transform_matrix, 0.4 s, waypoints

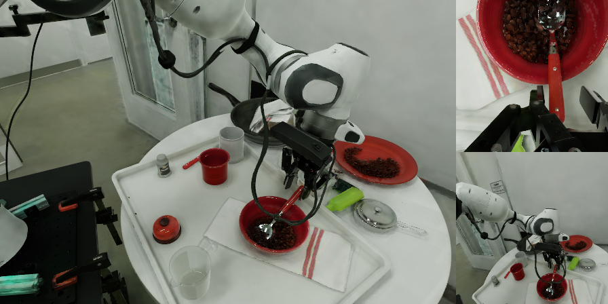R 661 -121 96, -23 -5 -97, -23 97 1, 41. Camera 308 -486 587, 33 72 -61, 91 -42 0
matrix: -0.943 -0.235 -0.235 0.661 -0.230 0.972 -0.049 -0.121 0.240 0.008 -0.971 0.096; gripper: 0.041

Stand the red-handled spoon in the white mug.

matrix: -0.948 -0.238 -0.210 0.668 -0.233 0.971 -0.049 -0.122 0.215 0.003 -0.977 0.087; gripper: 0.042
